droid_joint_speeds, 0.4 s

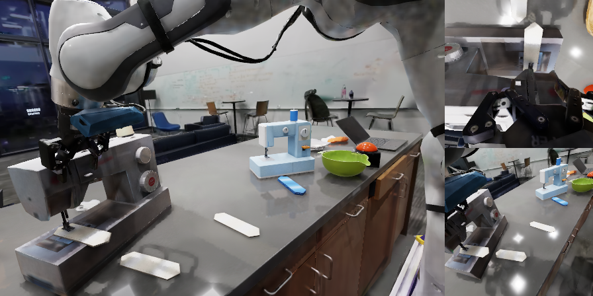R joints 25 20 14 -92 -14 133 18, 610 436 255, 34 14 -93, -44 90 -3, 72. Camera 31 491 414, 74 -63 -25, -66 -75 -7

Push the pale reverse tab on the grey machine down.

[-0.01, 0.00, 0.01, -0.01, -0.01, 0.02, -0.01, 0.19]
